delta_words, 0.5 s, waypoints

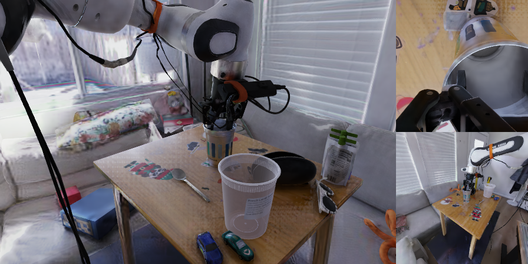R 56 285 700, -10 98 18, -91 -2 -41, 59. Camera 392, -1 38 92, 100 3 0

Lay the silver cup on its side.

R left 5 up 6 away 3 tipaway 1 ccw 1 open 1
